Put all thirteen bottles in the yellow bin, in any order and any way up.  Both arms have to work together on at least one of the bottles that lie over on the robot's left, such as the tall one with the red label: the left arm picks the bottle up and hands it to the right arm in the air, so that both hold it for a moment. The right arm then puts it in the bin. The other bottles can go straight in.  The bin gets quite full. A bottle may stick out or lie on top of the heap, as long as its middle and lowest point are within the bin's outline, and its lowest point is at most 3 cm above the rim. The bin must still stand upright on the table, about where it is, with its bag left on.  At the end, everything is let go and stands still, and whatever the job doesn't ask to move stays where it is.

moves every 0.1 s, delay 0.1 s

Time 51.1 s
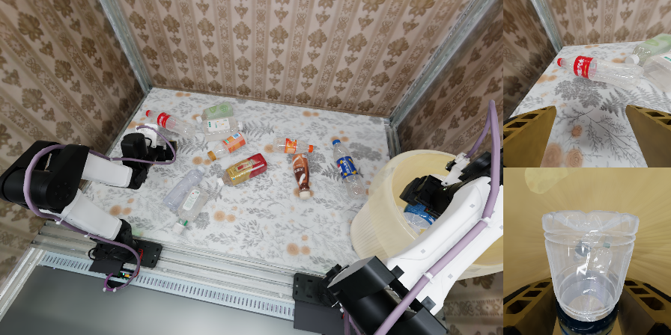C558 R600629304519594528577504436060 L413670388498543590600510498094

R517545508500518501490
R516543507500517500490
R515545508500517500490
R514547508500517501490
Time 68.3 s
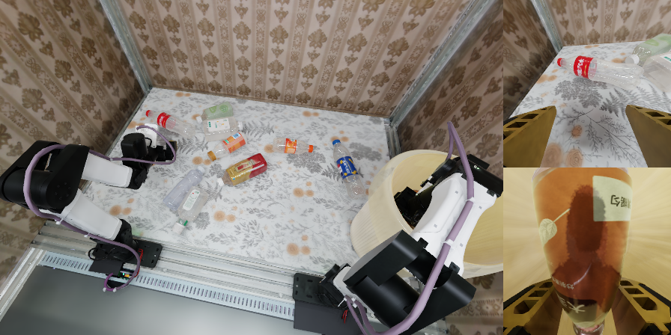C558 R599652304509599508567500426051 L413670388498543590600510498094

R504528507
R503519507500499500521
R502516506499499501521
R500515504499499501518
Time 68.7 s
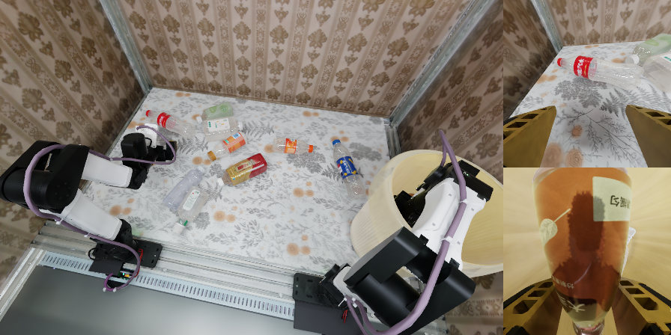C558 R600656305510599509567500425061 L413670388498543590600510498094

R499515503
R498515503498499502500
R497514502498499503500
R498491501499500502500
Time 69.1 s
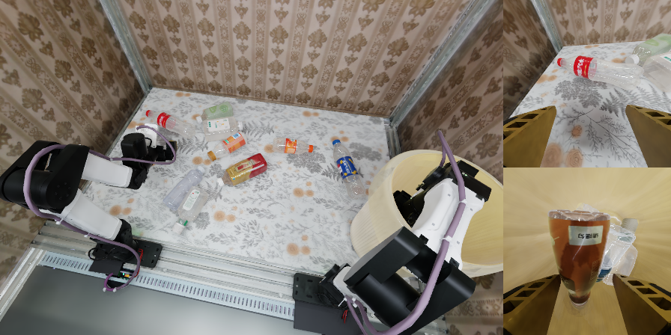C558 R601657305511599509567500426071 L413670388498543590600510498094

R499466499500500500500
R500444496504502495500
R499433492507503493500
R493434484507504492500
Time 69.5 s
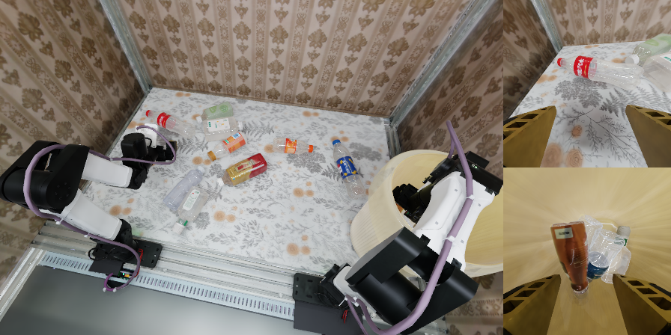C558 R603649308514598513567500426071 L413670388498543590600510498094

R491434480508504492500
R491435480509505491500
R491437480509505490500
R490457485506503494500
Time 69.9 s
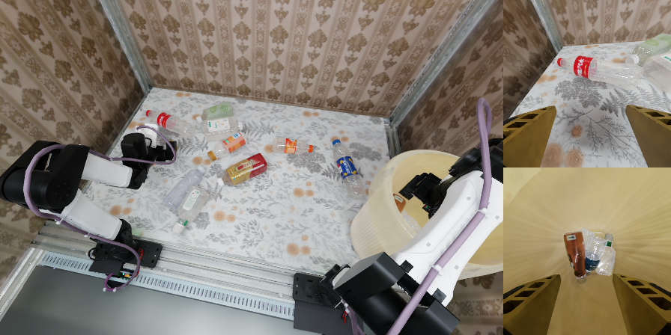C558 R603629305526594522564500423071 L413670388498543590600510498094

R490476489503502497500
R492491491
R494495493
R495494495
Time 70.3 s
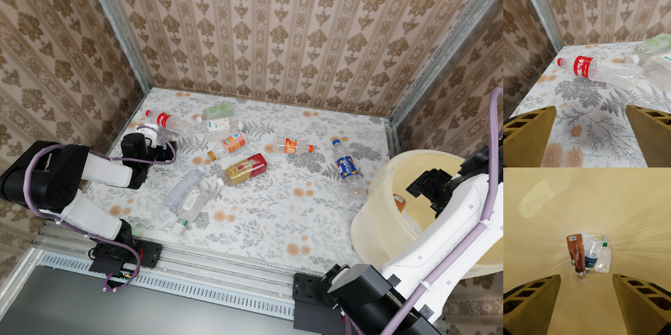C558 R602622303530592524563500422071 L413670388498543590600510498094

R496493495
R497493496
R498493497
R499495498
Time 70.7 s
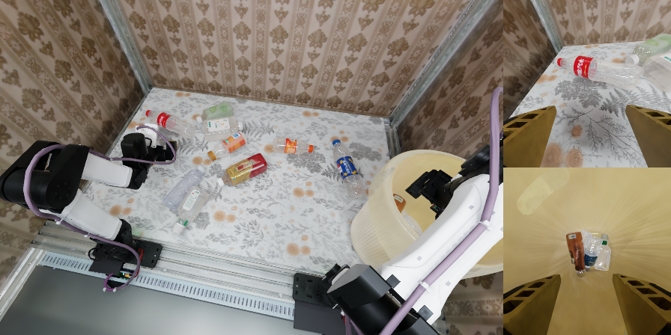C558 R601621302530592524562500422071 L413670388498543590600510498094

R500497500
R500499501
hold
hold
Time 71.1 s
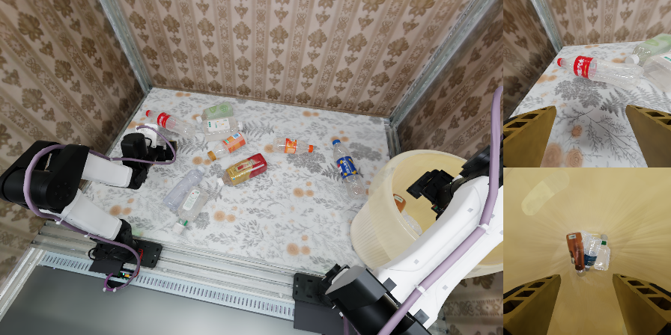C558 R601620301531592524562500421071 L413670388498543590600510498094

hold
R500488510502491499518
R501474518505483498518
R498467527506476497510
R494471533505471499500
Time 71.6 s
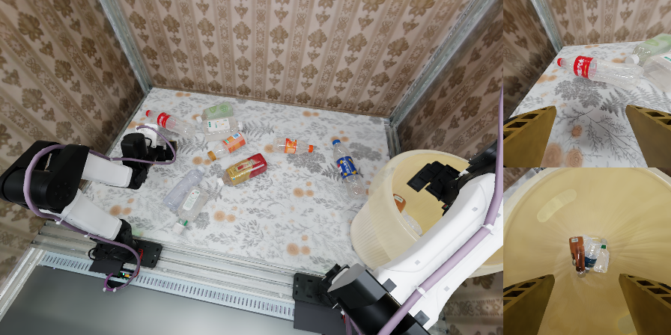C558 R602613303533590530566500425088 L413670388498543590600510498094

R486481536502469499500
R481485539501468499500
R476492541500467497500
R476495541498468496500
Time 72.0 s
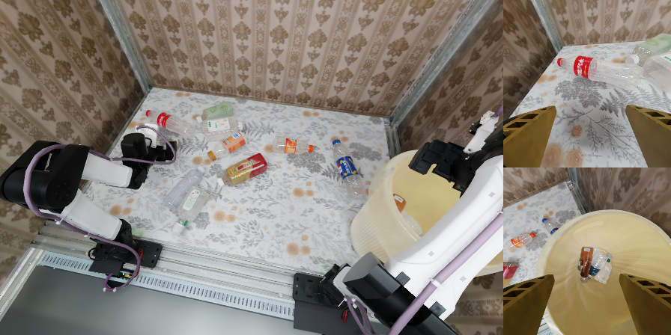C558 R599604313528586541584499445089 L413670388498543590600510498094

R476502541496469495500
R477505542495471494500
R478510541494472492500
R480512541494473491500
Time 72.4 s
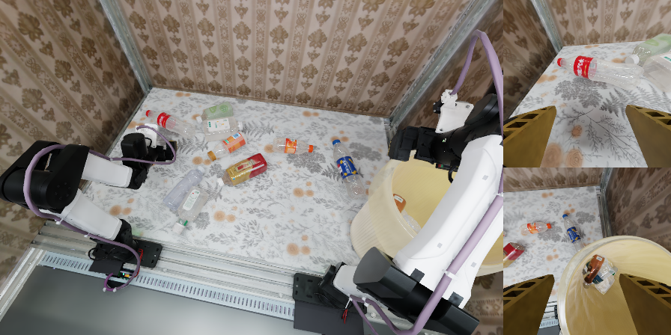C558 R590603325518587546596494474089 L413670388498543590600510498094

R483514542494473489500
R486516544495474489500
R487520545495474489500
R486523544496475490500
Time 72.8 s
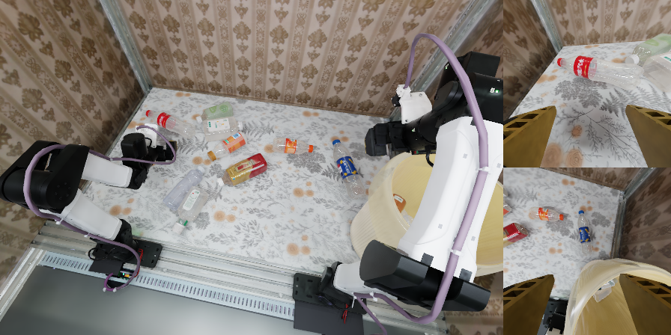C558 R581608334511589544599486502089 L413670388498543590600510498094

R486527543496475491500
R485532541495476493500
R484537540494476494500
R483540540494476494500
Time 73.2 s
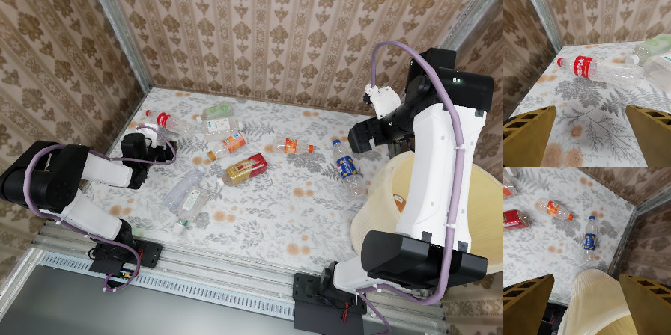C558 R576613344507591542595481526089 L413670388498543590600510498094

R482540540494476495500
R482540539494476495500
R481541539495476495500
R479542537495476496500
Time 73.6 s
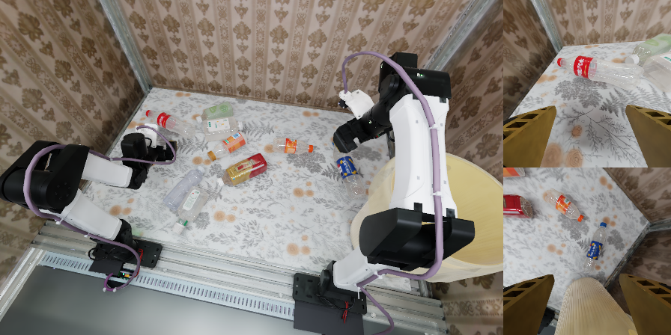C558 R570623353502593537586479547089 L413670388498543590600510498094

R478543536495475496500
R478544536494475497500
R478545535494476497500
R477543535495476497500
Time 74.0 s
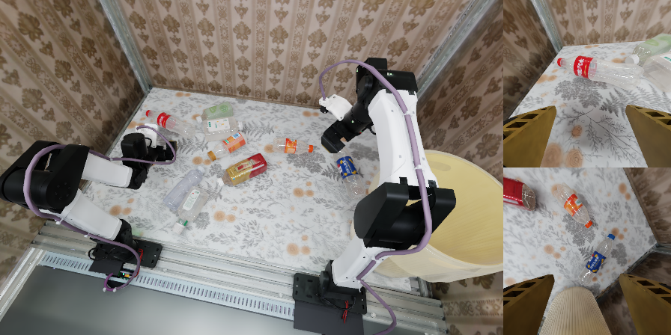C558 R564633362499595531573480566089 L413670388498543590600510498094

R476538536497475497500
R475535536499475498500
R475536536499475498500
R474539534498475498500
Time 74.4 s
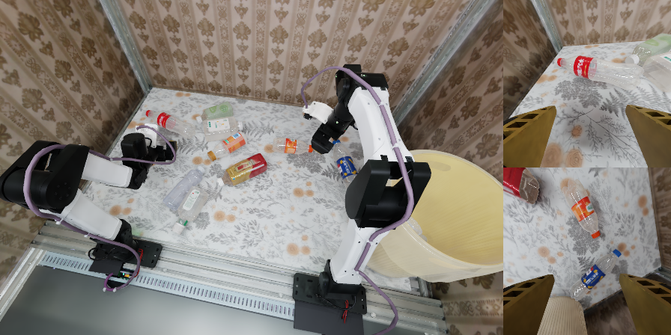C558 R558644371496597525556482580089 L413670388498543590600510498094

R474539533497475499500
R475537529497477499500
R479531523498481500500
R481528518498483501500
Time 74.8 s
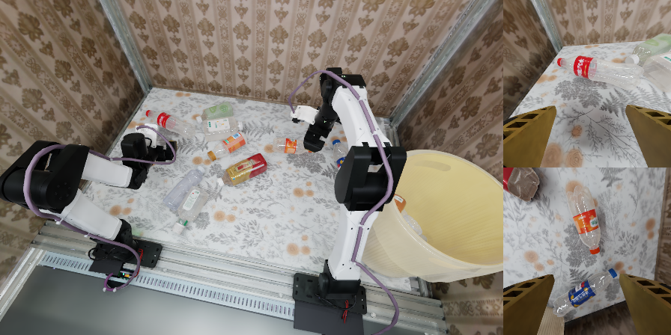C558 R553653379495598521538482591089 L413670388498543590600510498094

R483524515498485501500
R483524515498487502500
R483524511497489502500
R484524508497490502500
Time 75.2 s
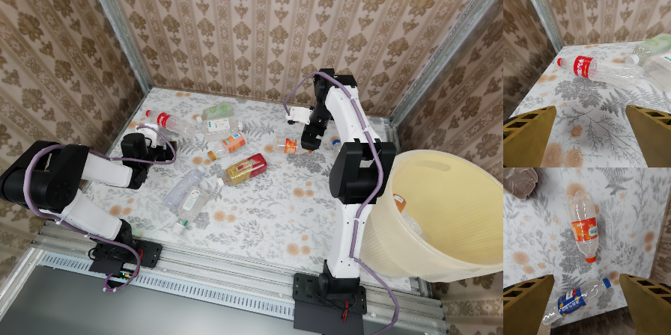C558 R550657384495598521528482594089 L413670388498543590600510498094

R485523507497491502500
R486522507497491502500
R486522509497491502500
R486522508497491502500
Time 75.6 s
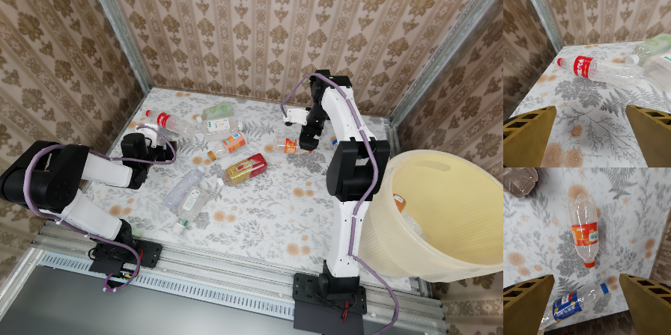C558 R549659385494598520523482596089 L413670388498543590600510498094

R487521504496493502500
R489519501496494503500
R490517500496495503500
R490517500496496503500
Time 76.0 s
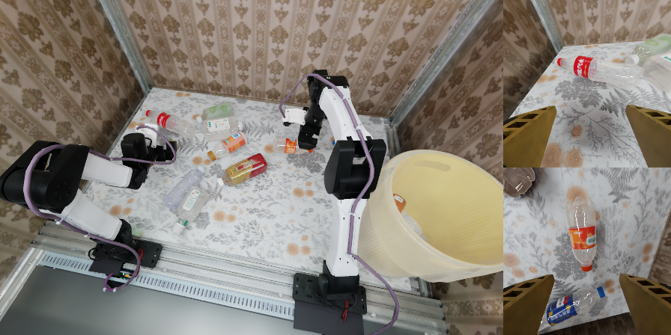C558 R548660387494598520520481596089 L413670388498543590600510498094

R490517501497496503500
R490517500496496503500
R492516500497497502500
R494511499497498502500
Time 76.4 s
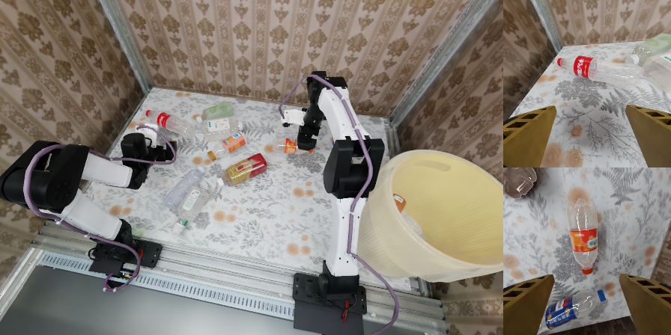C558 R547662387492598518518483597089 L413670388498543590600510498094

R497504500
hold
hold
hold
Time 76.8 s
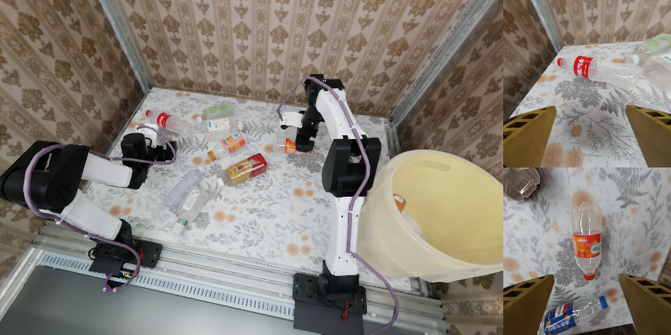C558 R545664387491598516517485597089 L413670388498543590600510498094

hold
R499514504501499500500
R497528506501498499500
R496541507500497499500
R496550507
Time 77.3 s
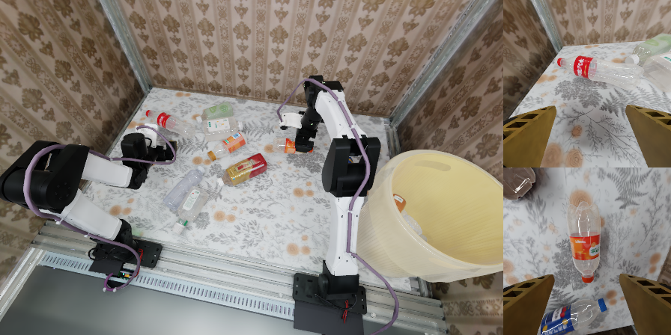C558 R545667388490598517516485597089 L413670388498543590600510498094

R497552509
R498543508
R499530506
R499518505
